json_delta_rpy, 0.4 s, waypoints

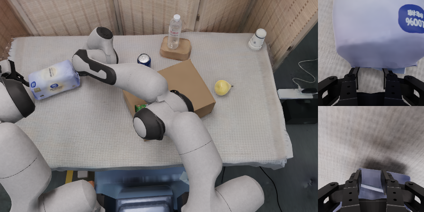R 652 320 56, -1 54 -84, -93 -32 -20, 30. L 560 558 52, 14 -39 -91, -94 -33 0, 30. Camera -17 -47 1121, 40 -2 -92, -2 -100 2

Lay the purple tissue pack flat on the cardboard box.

{"right": {"position": {"x": -18.4, "y": 26.0, "z": 62.2}, "rotation": {"roll": 0.1, "pitch": 1.3, "yaw": 1.1}}, "left": {"position": {"x": 8.3, "y": -28.8, "z": 66.4}, "rotation": {"roll": -2.3, "pitch": 0.7, "yaw": -0.4}}}
